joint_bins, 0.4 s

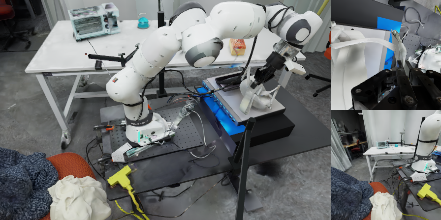R joints 132 39 55 -82 -26 75 -94, 543 -88 278, -49 1 -87, -85 -23 47, 10. Camera -73 -768 888, 20 71 -68, 96 -27 0

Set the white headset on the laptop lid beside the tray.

131 133 126 129 125 131 130 1
